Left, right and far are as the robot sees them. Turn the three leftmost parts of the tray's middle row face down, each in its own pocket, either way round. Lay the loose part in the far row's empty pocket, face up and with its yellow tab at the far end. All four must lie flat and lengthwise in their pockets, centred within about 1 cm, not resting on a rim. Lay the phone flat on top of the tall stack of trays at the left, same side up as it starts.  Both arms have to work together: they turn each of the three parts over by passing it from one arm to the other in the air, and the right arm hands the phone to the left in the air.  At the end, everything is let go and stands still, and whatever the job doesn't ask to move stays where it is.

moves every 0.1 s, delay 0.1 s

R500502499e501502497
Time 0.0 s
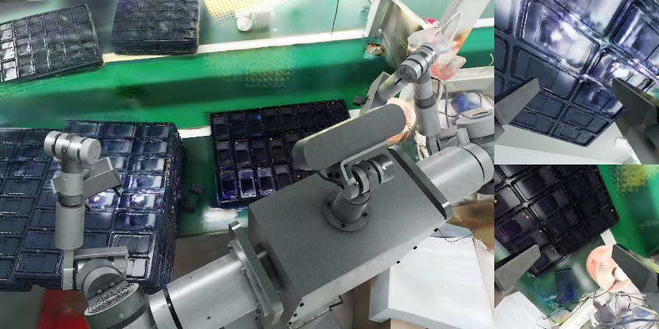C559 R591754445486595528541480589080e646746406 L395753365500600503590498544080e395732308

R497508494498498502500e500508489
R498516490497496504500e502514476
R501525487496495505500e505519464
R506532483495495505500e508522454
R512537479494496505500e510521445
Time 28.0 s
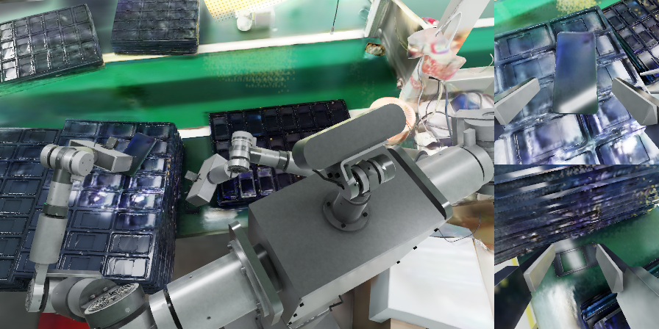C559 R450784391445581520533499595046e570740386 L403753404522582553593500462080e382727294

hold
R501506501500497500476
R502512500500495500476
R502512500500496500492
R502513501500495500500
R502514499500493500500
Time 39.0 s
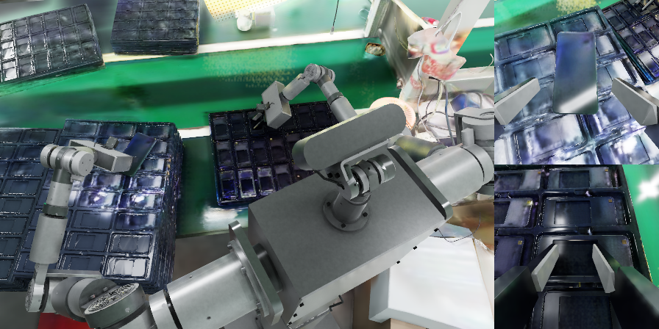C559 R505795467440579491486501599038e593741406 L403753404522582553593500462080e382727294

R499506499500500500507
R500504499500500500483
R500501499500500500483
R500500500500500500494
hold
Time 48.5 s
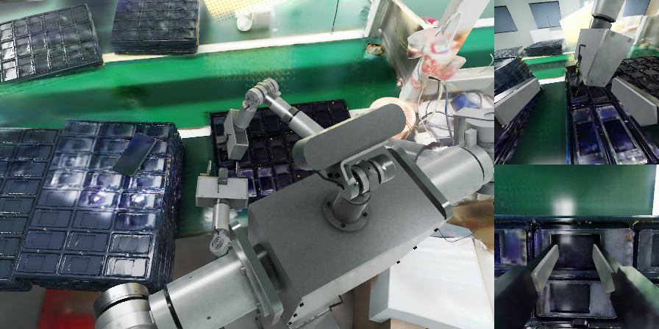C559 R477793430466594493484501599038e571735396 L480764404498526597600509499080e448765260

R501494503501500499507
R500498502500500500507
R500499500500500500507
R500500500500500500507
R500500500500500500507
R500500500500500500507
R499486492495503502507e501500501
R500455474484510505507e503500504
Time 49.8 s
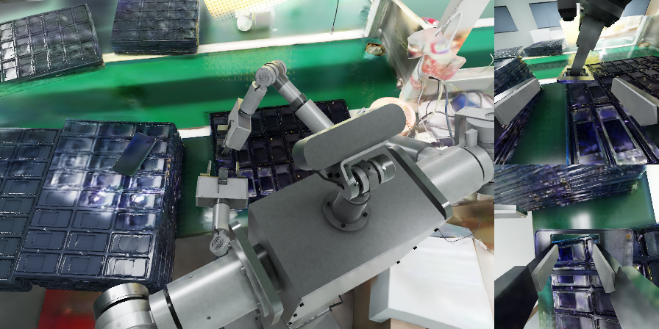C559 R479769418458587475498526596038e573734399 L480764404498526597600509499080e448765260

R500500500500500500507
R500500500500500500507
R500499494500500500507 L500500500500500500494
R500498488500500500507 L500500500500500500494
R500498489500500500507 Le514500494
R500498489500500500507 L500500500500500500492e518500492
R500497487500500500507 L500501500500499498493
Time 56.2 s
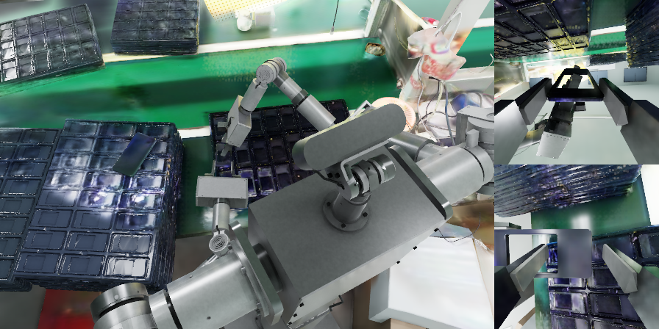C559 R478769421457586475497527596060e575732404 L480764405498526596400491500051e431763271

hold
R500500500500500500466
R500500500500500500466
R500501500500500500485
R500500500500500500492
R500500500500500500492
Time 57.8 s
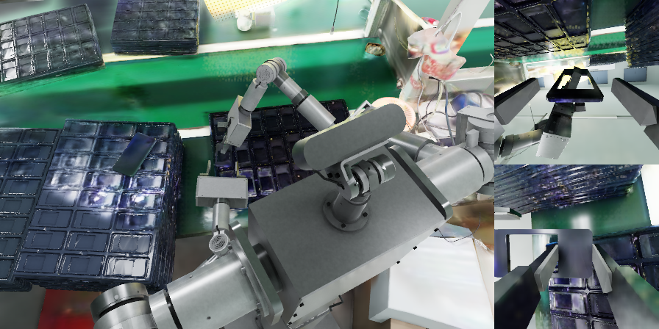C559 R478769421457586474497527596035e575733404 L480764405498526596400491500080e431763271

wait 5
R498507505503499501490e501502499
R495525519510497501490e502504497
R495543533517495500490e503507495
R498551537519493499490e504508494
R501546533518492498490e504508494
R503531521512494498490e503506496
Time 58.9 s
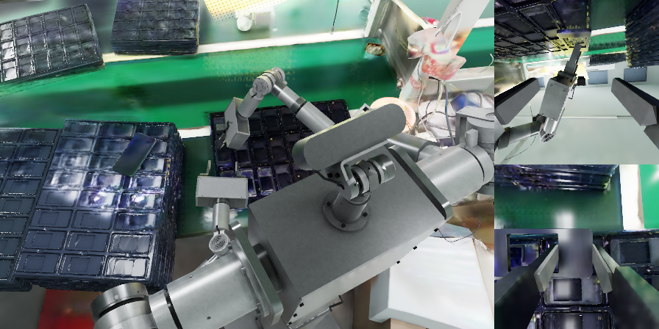C559 R476788438457590497486497599035e576735402 L480764405498526596400491500080e431763271

R502512506504498499490e502503498
R501502500
hold
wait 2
R499504501500501499490e497498500
R497510503500502497490e491493500
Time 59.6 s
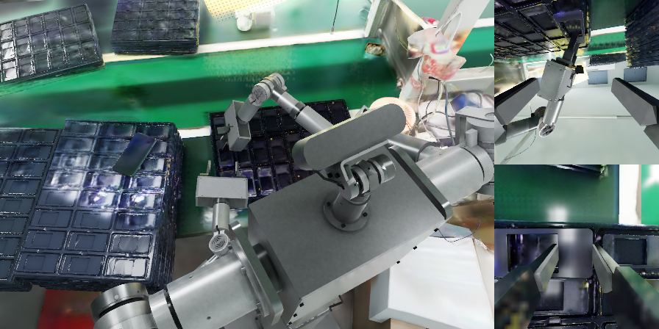C559 R477792440459591500484493599035e577736402 L480764405498526596400491500080e431763271

R496511503501501496490e490492501
R497504501e494495501
hold
hold
hold
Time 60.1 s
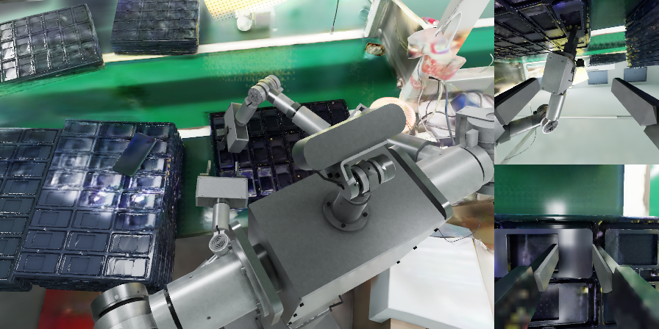C559 R477796441462593501486493599035e574734402 L480764405498526596400491500080e431763271

hold
R497500500
R495501501500501499490
R496501501
R498499500
hold
R500500500500500500514
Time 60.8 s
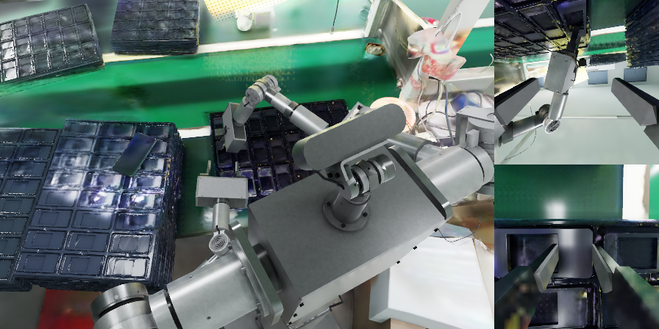C559 R475796442463593501486493599035e573732402 L480764405498526596400491500080e431763271

R500500500500500500507
hold
hold
hold
hold
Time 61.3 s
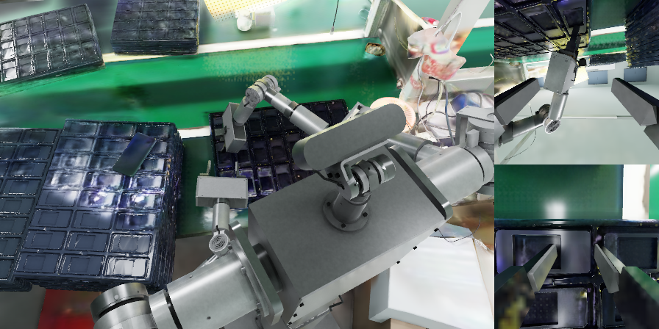C559 R475796442463593501486493599041e573732402 L480764405498526596400491500080e431763271

hold
R500495500
R501489500
R500487501500500500480
R500487502500500500480
R500492502500500500494
R500497501
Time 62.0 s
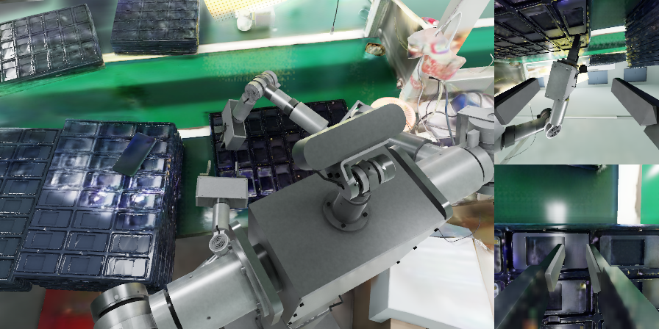C559 R475791441463593501486493599023e572731403 L480764405498526596400491500080e431763271

hold
hold
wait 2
R504501496e504505497
R516503487498499501500e513518490
R532506479496499501500e523530482
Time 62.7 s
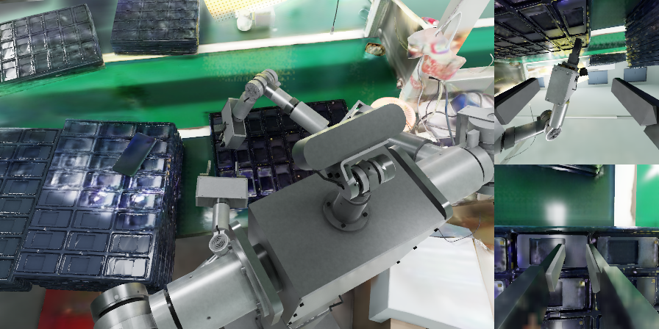C559 R476790440463593501486493599023e574733402 L480764405498526596400491500080e431763271

R544509478495501500500e529535476
R545509481496502499500e528531476
R532507488e520521483
R514504495e510510492
R504502499
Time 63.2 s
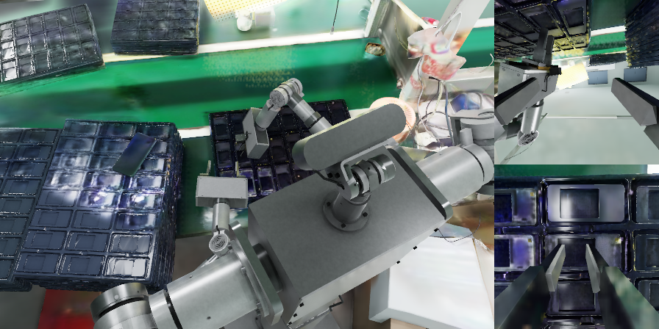C559 R494793431463593496487499599023e585746393 L480764405498526596400491500080e431763271

hold
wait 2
R499503501
R498507502500500499500
R498508502
R498508502499499499500
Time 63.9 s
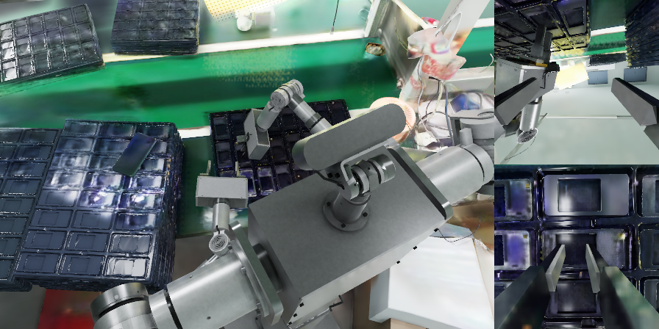C559 R495795432464593496487500599023e585746393 L480764405498526596400491500080e431763271

R500505501
R500503501
R499504501500500499500
R499503500e502498507
R499502500e503498507
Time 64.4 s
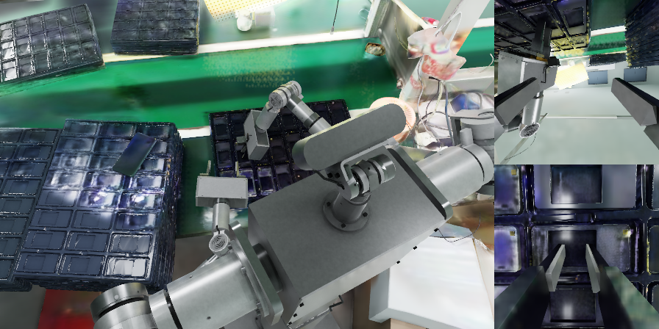C559 R494798432465594494486501599023e585745394 L480764405498526596400491500080e431763271

R500501501501499499523
R501501501500500499523
R500500500500500500507
R500500500500500500507
R500500500500500500507
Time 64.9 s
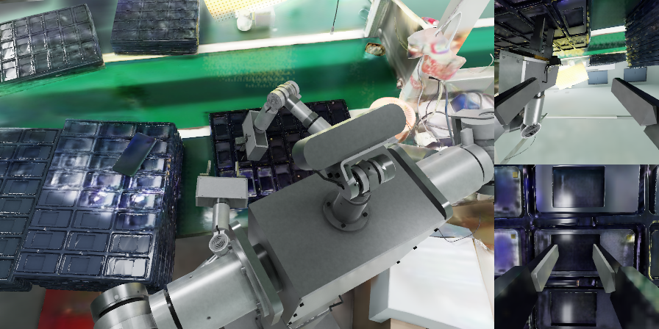C559 R494798432466594494486501599038e585745395 L480764405498526596400491500080e431763271

R500496500500500500507
R500494500500500500507
R499491500500500500507
R500489501500500500507
R499488501500500501507
R499488500500500501507
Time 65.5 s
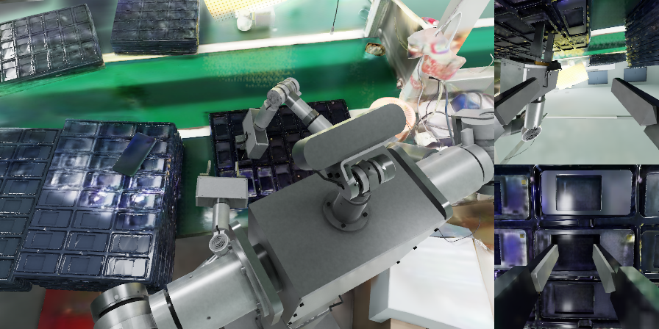C559 R494794432466594494485501599038e584744396 L480764405498526596400491500080e431763271

R500493500500500500507
R500498501501500500507
R500500500500500500507
R500500500500500500507
R500500500500500500507
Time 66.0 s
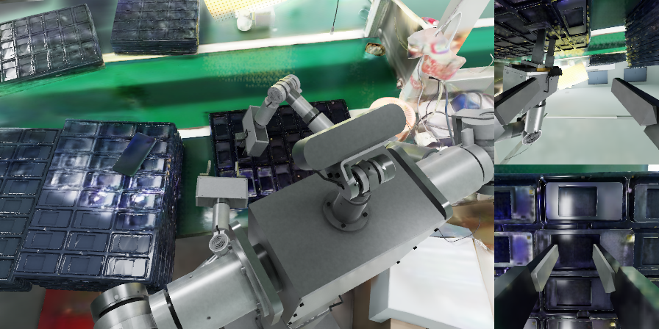C559 R494792433466594495485500599038e582742397 L480764405498526596400491500080e431763271

R500500500500500500507
R489486492495503502507e492494503
R467454474485509505507e476480509
R453429461478511506507e466468512
R462438467483507504507e471472509
R484471487494502502507e487487503
R496493499500500501507
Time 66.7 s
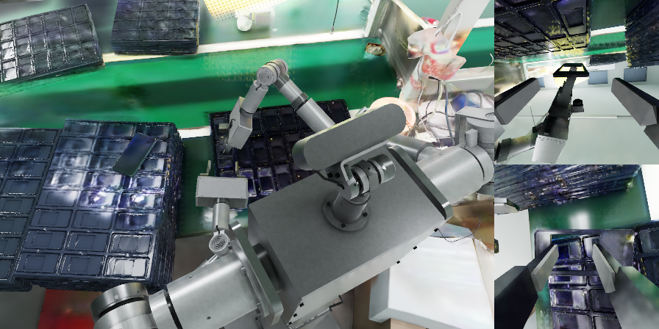C559 R479767419458587476499526597038e573734400 L480764405498526596400491500080e431763271

R499500500500500500507
R500500500500500500507
R500500500500500500507
R500500500500500500507
R500498494500500500507 L500500500500500500494
R500498488500500500507 L500500500500500500494
R500498489500500500507 Le518504485
R500498489500500500507 L500500500500500500493e524505481
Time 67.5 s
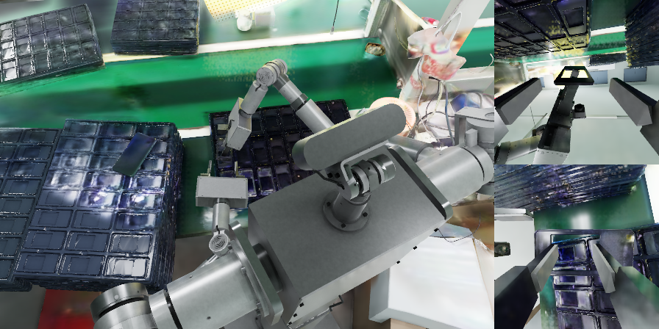C559 R479767417458587476499526596038e573734399 L480764405498526597401490501075e433763270

R500497487500500500507 L499502498500499498493
R500497488500500500507e504503501 L499500500500500500491
R499498490500499500507e505502504 L499500500500501501493e526504483
R501500496501499500507 L500499500501500500478e527504482
R501500500500500500507 L499502498500499499480
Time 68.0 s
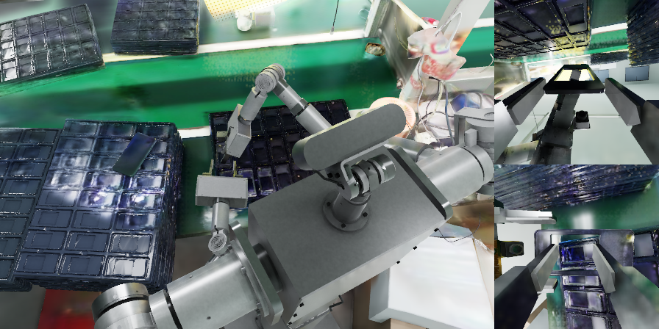C559 R479766410458587475498526596038e573736398 L480764404498526597400493500052e439765265

R500500500500500500507 L500500500500501501492
R500500501500500500507 L499500500500500501492
R500500500500500500507 L500499500500500500492
R500500500500500500496
hold
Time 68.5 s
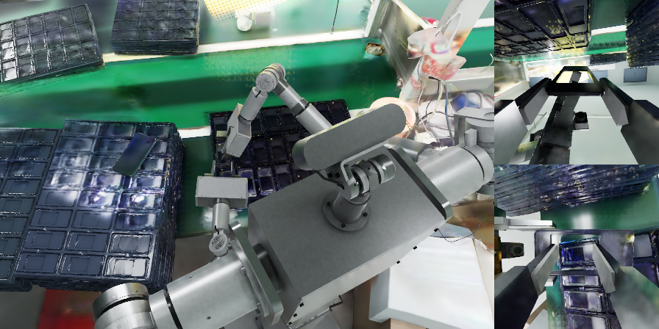C559 R479766410458587475498526596037e574736398 L480764404498526597400492501051e442765264

hold
hold
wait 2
R500494501
R500490503
R499488504 Le521501489
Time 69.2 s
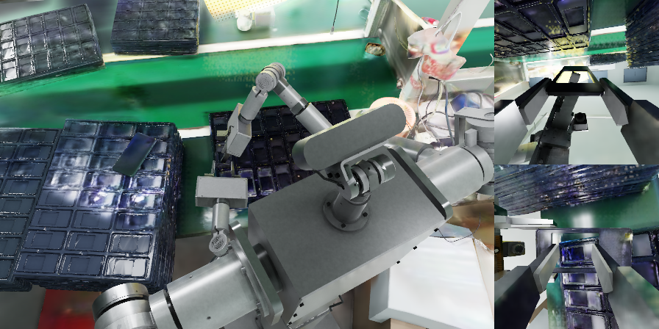C559 R479764411458587475498526596035e573735398 L480764404498526597400492500051e443765263

R499492502 Le527501486
R500493503
R501493504
R501492504e502495510 Le520500490
R500494503e503496509 Le525500488
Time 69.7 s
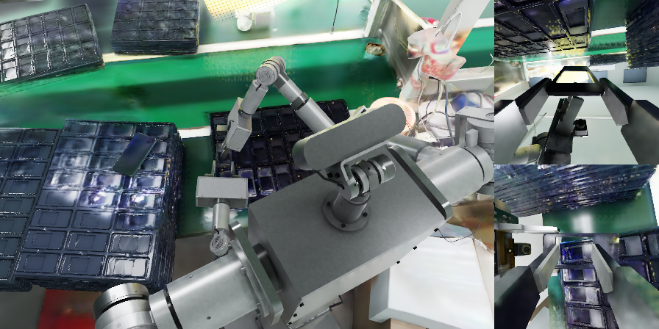C559 R479760412458587475498527596035e573733400 L480764404498526596400492501051e449765260

R501497506 L499501500500494478490
R501496505 L500500500501489458490
R501497503 L498501499500492474490
R501498503 L498501499500492475490e526496492
R501498504 L499500500501489462490e529495492
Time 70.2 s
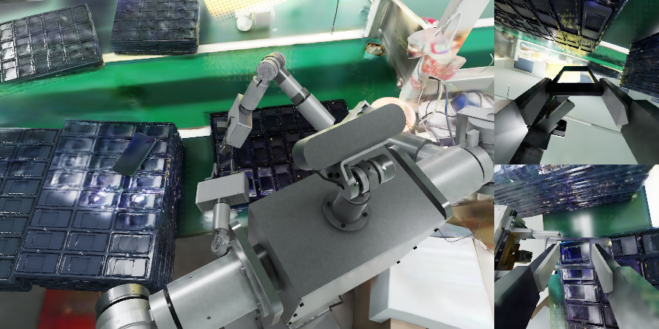C559 R479758414458587475498526596035e573731403 L480764405499526597407535489051e464764255

R500498504 L498501499501492473490
R500499503 L497501499500491470490
R500499503 L497501499500488457490e531492494
R500499503 L497499499501492474490e513496497
R500499503500500500512 L497500499501493476490
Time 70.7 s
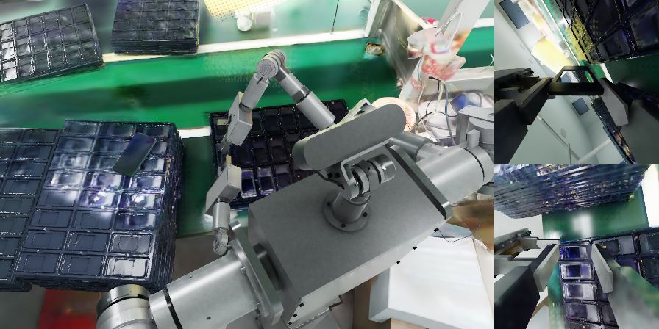C559 R480758416458587475498526596035e573731404 L480764405499526597455586476051e476762253

R499500503500500500512 L497501499501489463490
R499500502 L496501499500491473490e516495497
R500500502 L496501499500492473490e506498498
R500500502 L496500499501491468490
R500501502 L495500499501491471490
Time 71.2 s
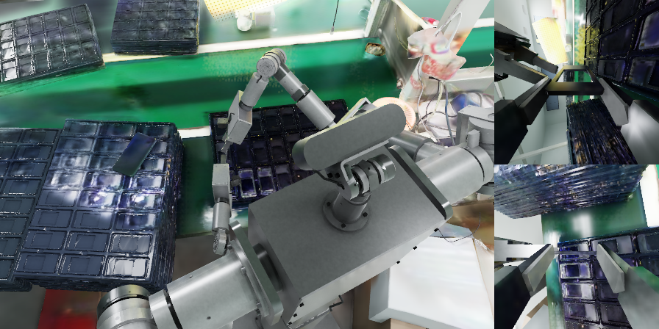C559 R480758417458587475498527596047e573730405 L481764405500526597518595474051e483760252

R500501502 L495500499501491472490e514494498
R500500503 L495501498500490469490e510495498
R500500503 L496501498501491471490
R500500502500500500512 L495500499501490469490
R500501502500500500512 L494502498500489467490e517492499
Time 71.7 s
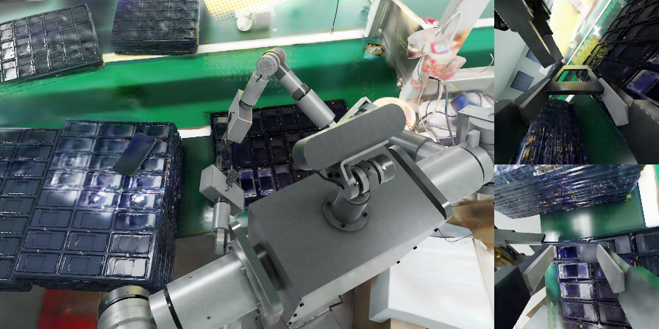C559 R480758418458587475498527596052e573730405 L481764405500526597567572481051e490757252

R500501502 L494500498501489469490e508496499
R500501502 L495501498501491471490
R499501502 L494502499500490469490
R500501503 L494501498500490470490
L495501498501495486490
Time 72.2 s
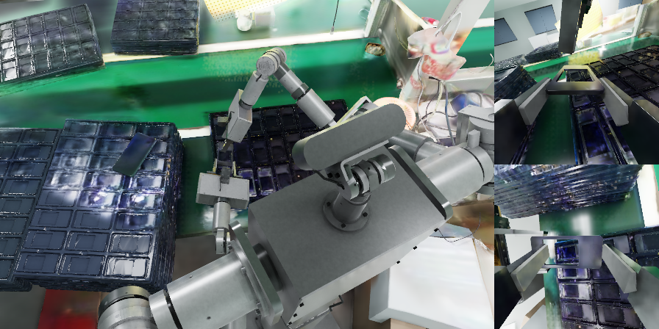C559 R480759419458587475498527596059e573729406 L481764405499526597599516497051e494755252

L494501498
L494502498
L494501498
L494501498
L494501498
L496501499
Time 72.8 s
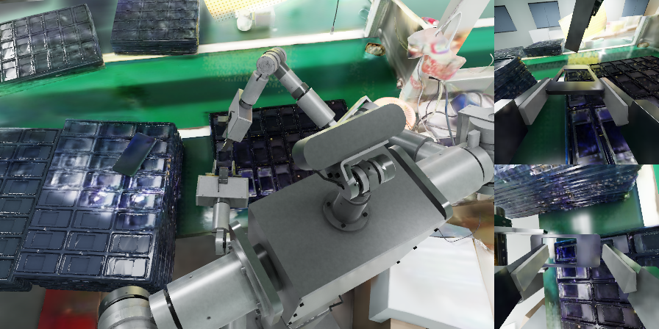C559 R480759419458587475498527596059e573729406 L480764405499526597600509499051e494755252

L498501499
hold
hold
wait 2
R498510502500500501500e503505498
R496530506500500503500e509513494
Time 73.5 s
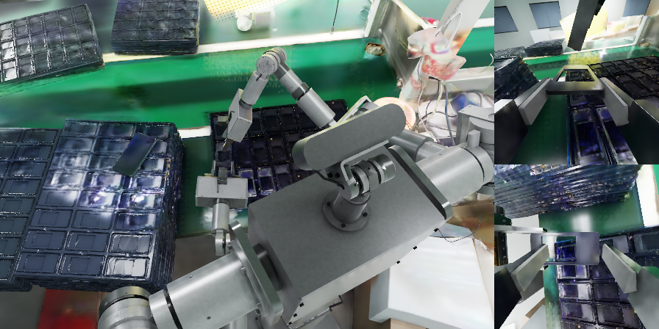C559 R479759420458587476498526597059e574730406 L480764404498526597600509500051e495755252

R498535506500500503500e510514493
R501520501e505508496
R501506499
hold
hold
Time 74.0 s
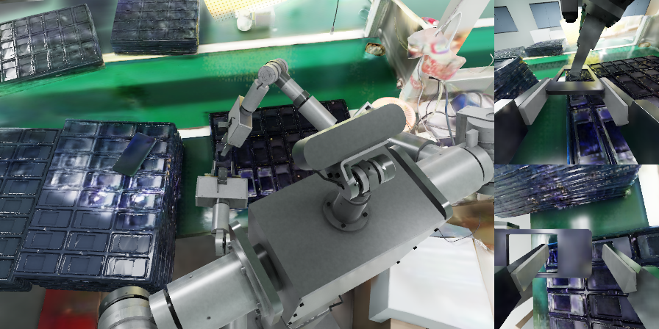C559 R478769421455586475497526596059e576734404 L480764404498525597600509500051e495755252

hold
R500500500500500500466
R500500500500500500466
R500500500500500500486
R500500500500500500491
R500500500500500500491
